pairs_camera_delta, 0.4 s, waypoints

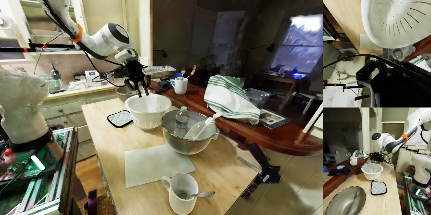R -87 -63 618, 36 93 -9, 84 -27 47, 34. Camera 473, 3 -89 -46

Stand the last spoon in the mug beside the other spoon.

position x=-71 y=-75 z=+146 rotation rx=+20.4 ry=-2.0 rz=+16.0
